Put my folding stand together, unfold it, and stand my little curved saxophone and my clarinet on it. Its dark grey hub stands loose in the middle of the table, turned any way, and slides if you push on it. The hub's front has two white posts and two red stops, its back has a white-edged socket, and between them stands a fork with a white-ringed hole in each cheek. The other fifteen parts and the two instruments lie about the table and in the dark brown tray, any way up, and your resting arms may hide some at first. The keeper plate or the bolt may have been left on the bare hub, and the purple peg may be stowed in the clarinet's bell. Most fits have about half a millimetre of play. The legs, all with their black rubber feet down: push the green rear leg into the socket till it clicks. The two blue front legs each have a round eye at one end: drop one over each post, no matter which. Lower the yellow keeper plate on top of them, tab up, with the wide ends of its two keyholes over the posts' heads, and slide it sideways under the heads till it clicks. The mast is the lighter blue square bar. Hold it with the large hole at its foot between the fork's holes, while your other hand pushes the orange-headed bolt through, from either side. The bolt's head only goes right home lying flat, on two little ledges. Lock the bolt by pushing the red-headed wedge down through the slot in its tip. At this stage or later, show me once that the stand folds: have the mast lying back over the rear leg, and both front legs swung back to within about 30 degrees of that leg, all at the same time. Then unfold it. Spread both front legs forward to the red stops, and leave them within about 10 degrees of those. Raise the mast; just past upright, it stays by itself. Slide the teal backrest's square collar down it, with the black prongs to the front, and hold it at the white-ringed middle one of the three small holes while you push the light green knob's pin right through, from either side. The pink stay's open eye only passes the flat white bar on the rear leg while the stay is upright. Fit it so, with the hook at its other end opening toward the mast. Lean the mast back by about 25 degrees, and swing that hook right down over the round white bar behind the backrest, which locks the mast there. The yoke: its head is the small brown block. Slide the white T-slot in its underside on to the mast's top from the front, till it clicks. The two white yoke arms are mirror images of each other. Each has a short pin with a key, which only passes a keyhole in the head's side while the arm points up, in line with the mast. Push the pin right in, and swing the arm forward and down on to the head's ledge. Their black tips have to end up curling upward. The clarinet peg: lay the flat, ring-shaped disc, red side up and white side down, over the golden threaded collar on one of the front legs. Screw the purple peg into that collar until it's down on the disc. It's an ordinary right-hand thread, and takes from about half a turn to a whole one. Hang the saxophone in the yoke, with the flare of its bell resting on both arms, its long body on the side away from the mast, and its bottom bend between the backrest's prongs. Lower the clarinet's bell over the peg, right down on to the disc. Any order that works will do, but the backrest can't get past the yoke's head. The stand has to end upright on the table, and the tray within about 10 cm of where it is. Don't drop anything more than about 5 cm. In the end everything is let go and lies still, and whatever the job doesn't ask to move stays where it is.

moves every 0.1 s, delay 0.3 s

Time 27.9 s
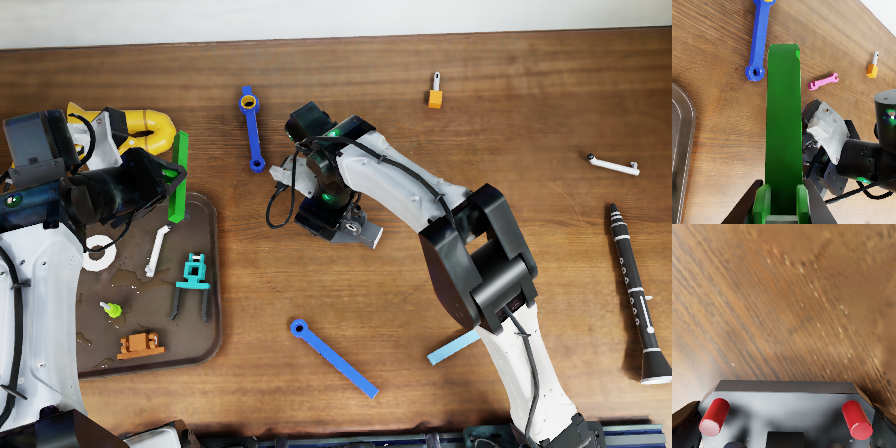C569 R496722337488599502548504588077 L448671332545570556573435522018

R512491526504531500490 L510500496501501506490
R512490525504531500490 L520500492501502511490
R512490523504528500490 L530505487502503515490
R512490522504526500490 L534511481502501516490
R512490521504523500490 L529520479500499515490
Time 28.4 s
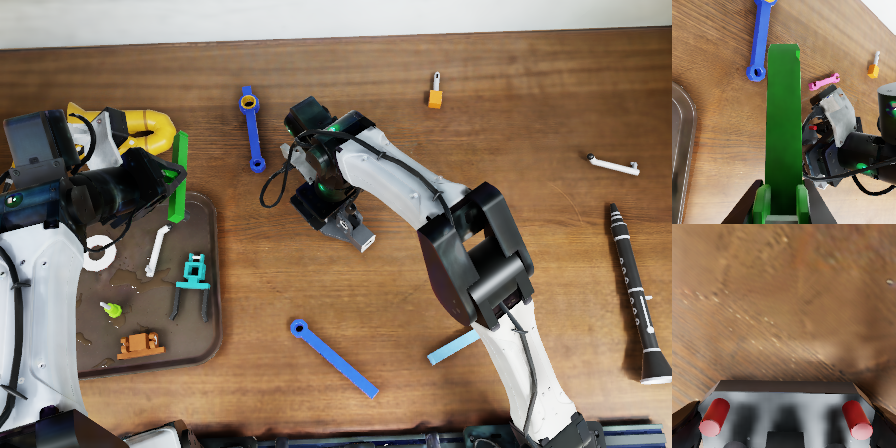C569 R496723341491599506574503567077 L448671332544571556574437522018

R512490521504523499490 L526526479499497514490
R513490521504523499490 L525528481499496514490
R513490521504522499490 L524528481499495513490
R514490520504520499490 L523529481500494513490
R514490519504519499490 L522530481500494513490
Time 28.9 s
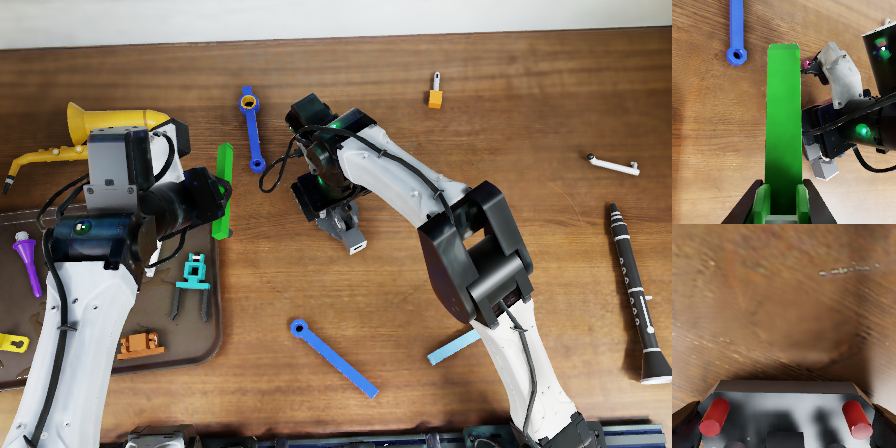C569 R497723343493599508589502545077 L464673326536575556586450511018

R514490518504518499490 L519530481500494513490
R514491517504517499490 L518530482501493512490
R513493517504517499490 L518530483502493512490
R513494516504516499490 L517530483502493512490
R513495516503515499490 L516533484502493513490
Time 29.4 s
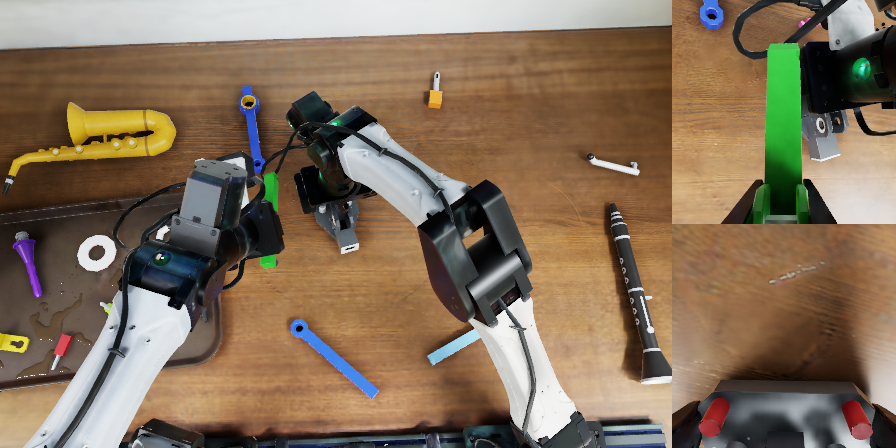C569 R499723345496599510596502527077 L479682320527579555592463508018

R514497515503515499490 L516537484501493513490
R514498515503514499490 L514537485502494513490
R513498514503511498490 L513537485503494513490
R514498513503509498490 L512536485503494514490
R514498513503507498490 L511536485503494514490
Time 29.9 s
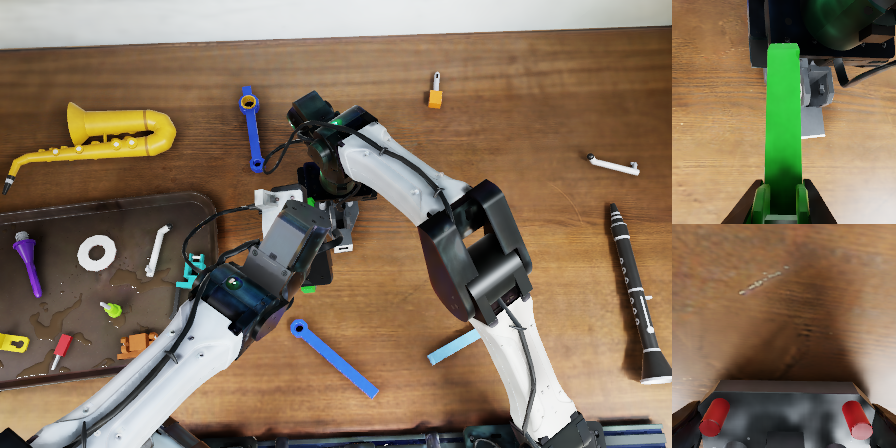C569 R499723346497599511599502513077 L492692314519581556596474505018

R513498513502505498490 L509535487504494514490
R514498512502504497490 L508531490506495512490
R512498512503504498490 L506526492506495511490
R510498510502503498490 L502517495506495509490
R505498506 L501513498507496507490
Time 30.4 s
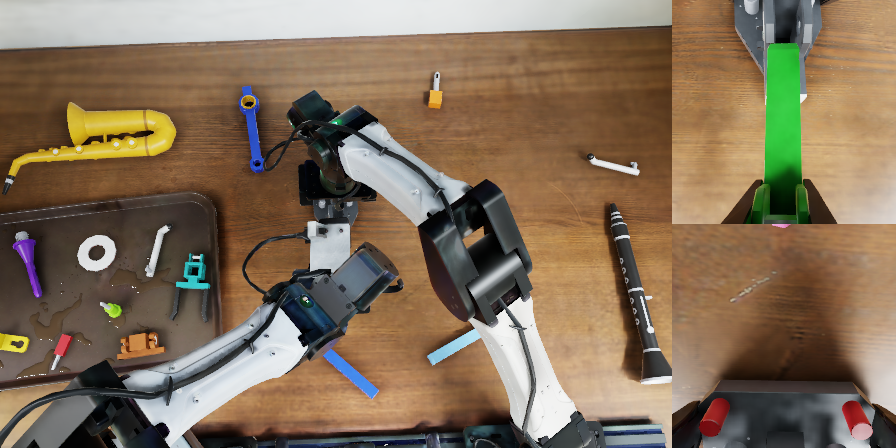C569 R500723346497599511600502507077 L502706308507583556599489504018

R500497503 L502508501507496505490
R497497502 L502507501507497505490
R497497501 L501506501506497504490
R497497501 L502503502506497503490
R497497501 L501502503506497502490
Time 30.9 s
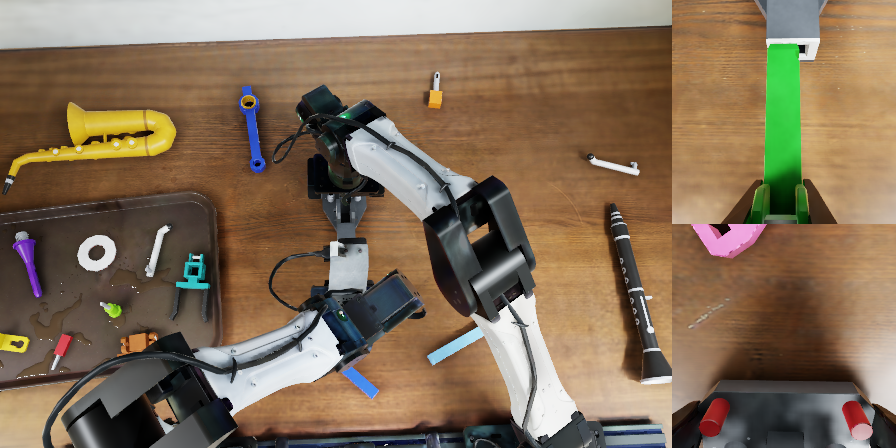C569 R503723349500599512600499503077 L504715305498583556600499504018

R497497501 L501503503506498501490
R497497501 L499504503506498501490
R497498500 L497505501505498502490
R498498500 L494505499504498503490
R498498499 L494503498504498503490
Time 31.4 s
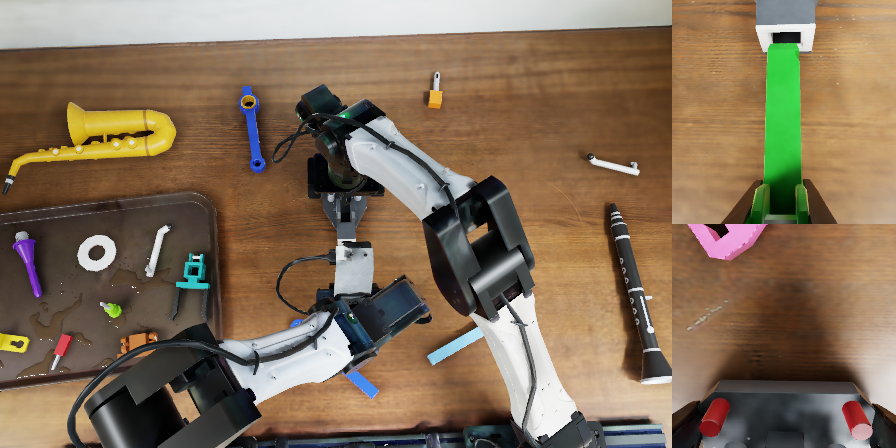C569 R503723349501599512600499503077 L506718305497582558600501505018

R498498499 L494502498504498503490
R498498500 L493502498504498503490
R498498500 L493502498504498503490
R498498500 L493502498504498503490
R498498500 L493503497503498503490
R498498500 L493504497501499503490
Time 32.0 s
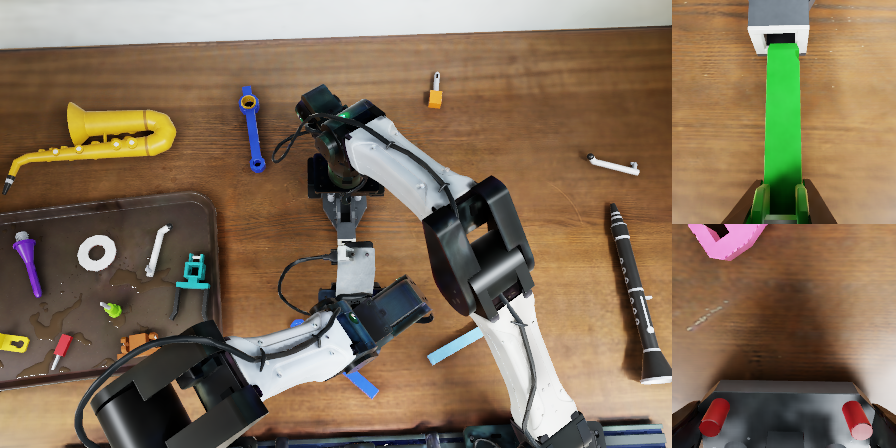C569 R503723349501599512600499503077 L506719306497581559600500505018

R498498500 L495503498
R498498500 L497501499
R499498500
R498498500
R498498500
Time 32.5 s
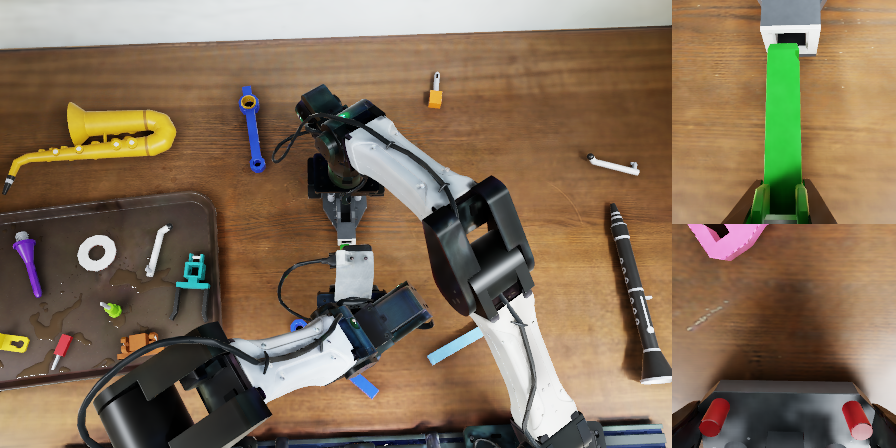C569 R504723349501599512600499503077 L505719305494579561600503506018

R499498500
R498498500 L501500500
R499499500 L503501500
R499499500 L504501500
L505500500
L506499500
L506498501
L506497502
L506497502
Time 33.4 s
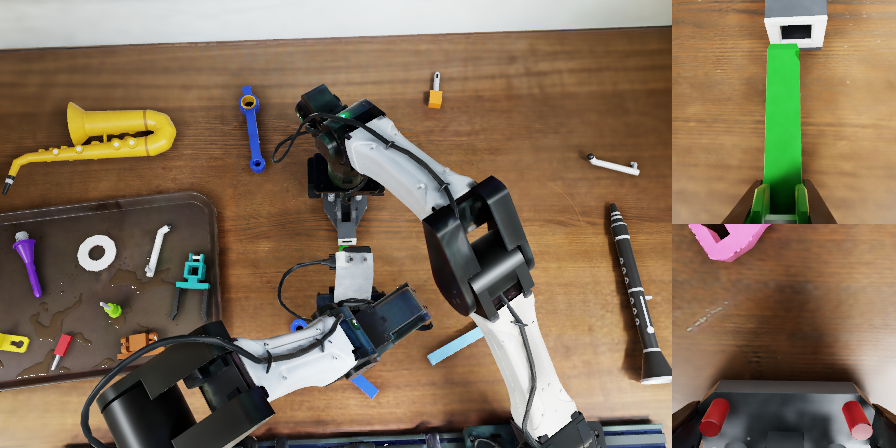C569 R504723349501599513600499504077 L505720305493579560600504506018

L506497503
L506496503
L506495503
L504496502
L502498501
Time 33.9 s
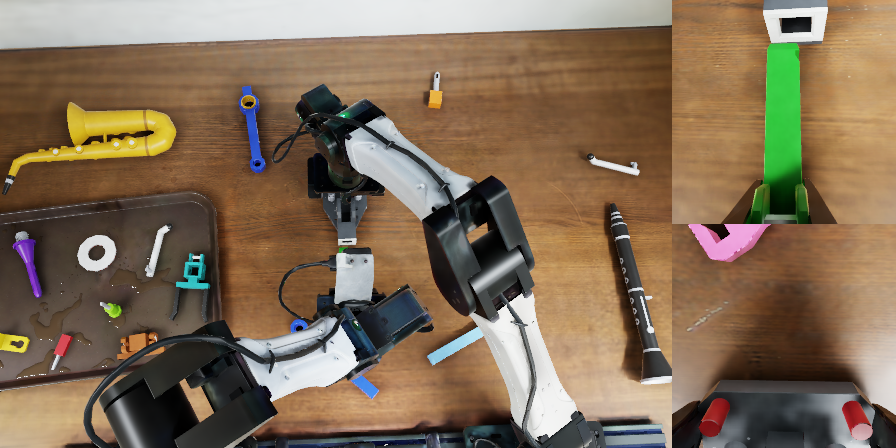C569 R504723349501599513600499504077 L505720305493580560600504506018

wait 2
L501499502
L502498504501500499490
L501498505
L500499506501499499490
L501500507
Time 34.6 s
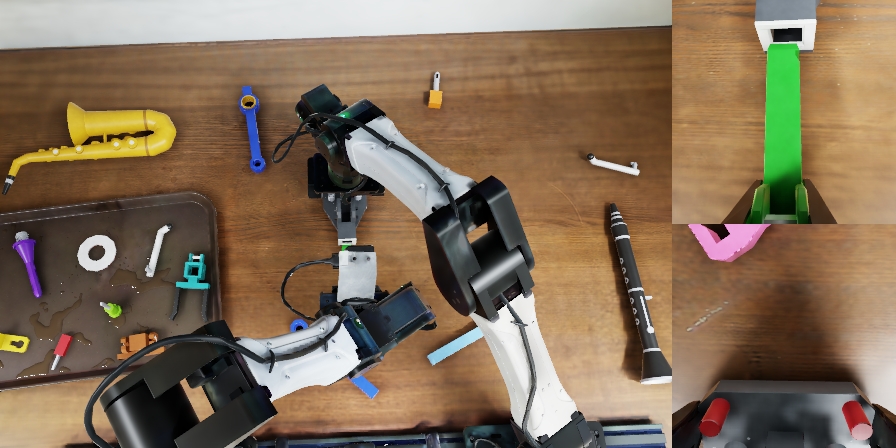C569 R504723349501599513600499504077 L506719305494579561600503506018

L501500508501498499490
L500501509
L499501510
L497501509
L497501507
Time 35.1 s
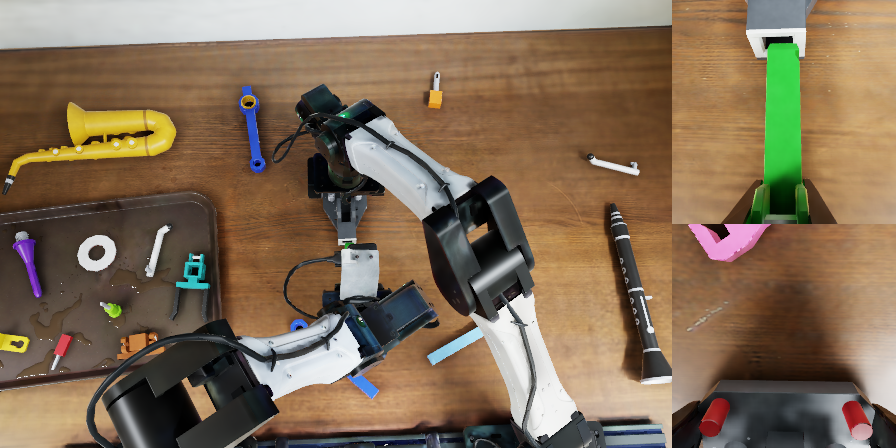C569 R504723349501599513600499504077 L507719306494579561600502506018

L497500506
L497500506
L497500506
L497500506
L497500506
L497500506
L497499506
L497499505
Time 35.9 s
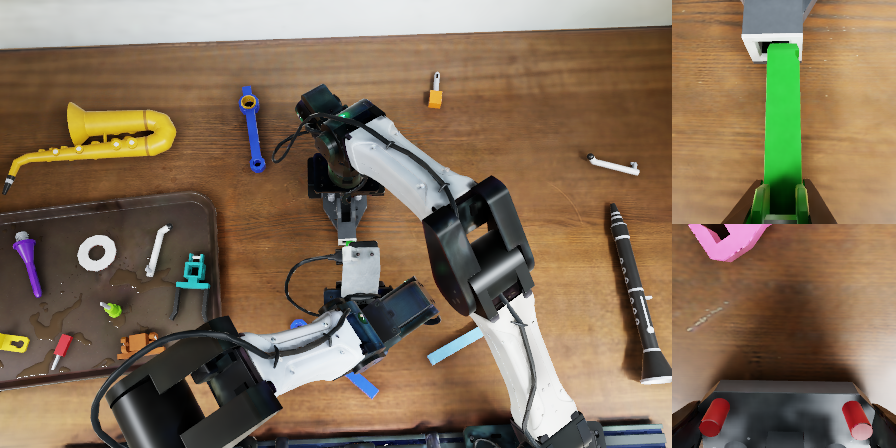C569 R504723349501599513600499504077 L508719307494579561600502507018

R501500498 L498498503
L498498503
L498498503
L499498503
L499499503
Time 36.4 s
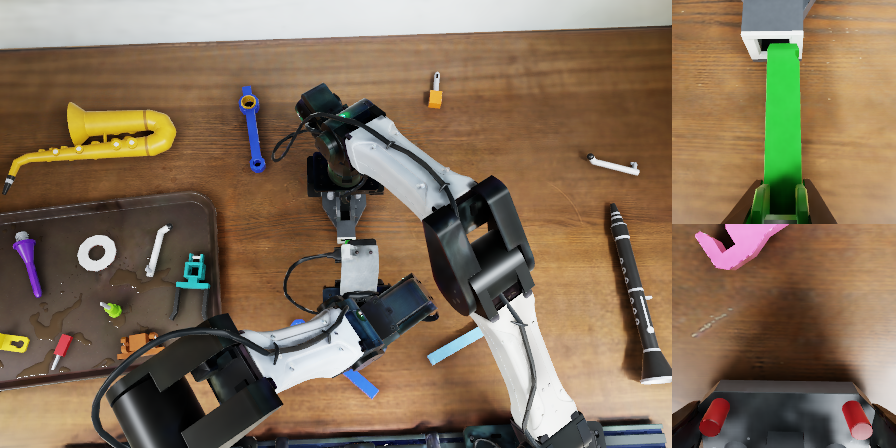C569 R503723350500599514600499504077 L507720307494580560600502507018

L499499502
L499498502
L499498502
L499498501
L499498501
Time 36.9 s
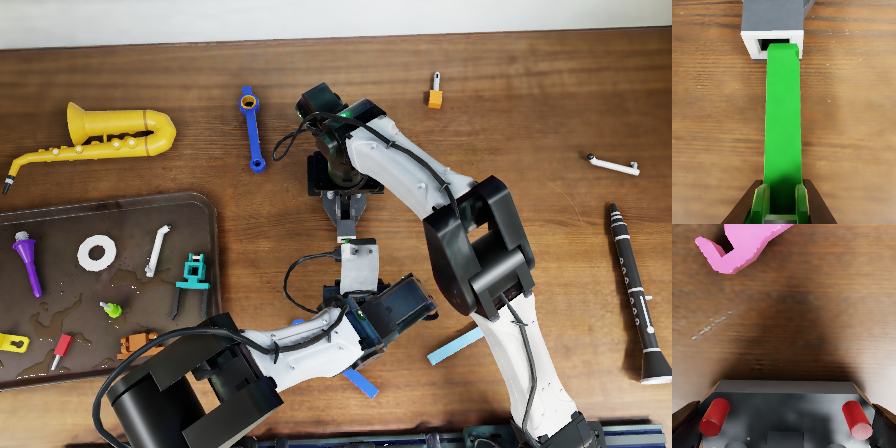C569 R503723350500599514600499503077 L507720308494580560600502507018

L499498501
L499498501
L499498501
L498498501501498500490
L497498501
L496497501
L495497501
L495497501
L495497501
L495497501
L495497501
L495497501
L495497501
L495497501
L495497501
L496497501
L496497501
L496497501
L496497501
L496497501
L495497501
L494496501
L493496501
L492496501
L493496500
L496498497
R501499503503499499490 L497499496
R502499503503499498490 L497499495
R502500503502499498490 L497499495
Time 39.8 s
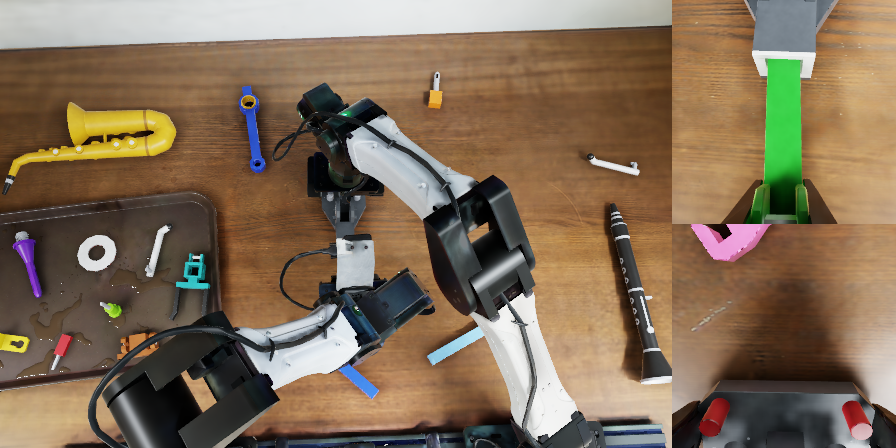C569 R503723349499599511600501502077 L506719309493579561600502509018

R502500503502499498490 L498499495
R503501503 L499500496
R503501503 L500500497
R504501503 L500500498
R505501502 L501500498
R505501502 L501500498
